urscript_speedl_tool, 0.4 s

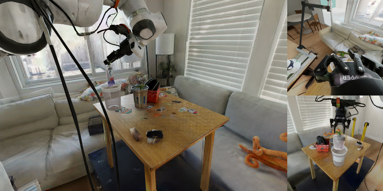R -189 112 771, -81 53 24, 29 0 96, 55. Camera 385, -1 38 93, 100 3 0

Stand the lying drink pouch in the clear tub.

speedl(in_tool([-0.106, 0.001, 0.067, 0.00, 0.00, 0.00]), a=5)
rq_move(213)
